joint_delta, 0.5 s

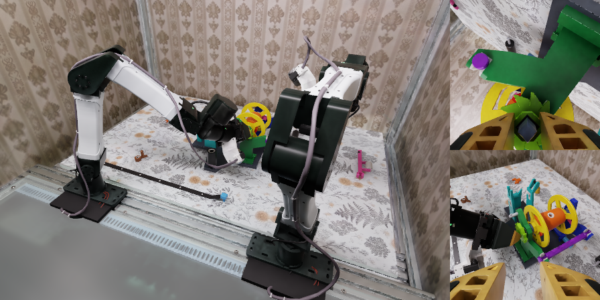R joints -10 65 62 -55 -59 -54, 266 -204 274, 42 79 -45, 89 -46 1, 27. L joints -64 104 61 8 -33 115, 304 -78 132, 80 -35 -49, -2 80 -60, 20. Camera -405 -304 598, 76 31 -58, 38 -92 0

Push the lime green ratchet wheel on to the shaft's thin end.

R500500500500500500501 L514505506514489505480
